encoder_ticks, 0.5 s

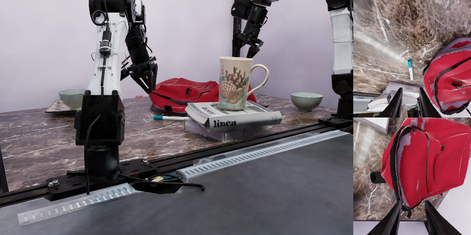R joints 21 99 93 -68 -10 -100, 353 -255 181, 20 25 -95, 84 46 30, 47. L joints -32 126 115 -74 16 -77, 356 122 108, -8 -28 -96, 70 -70 15, 33. Camera -552 563 269, 83 -49 -25, -51 -86 -1
2289,3174,3111,1274,1939,906,47,1680,3483,3361,1206,2226,1172,33

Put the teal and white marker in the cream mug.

2229,3245,3217,1144,1892,915,48,1698,3499,3391,1183,2300,1168,33
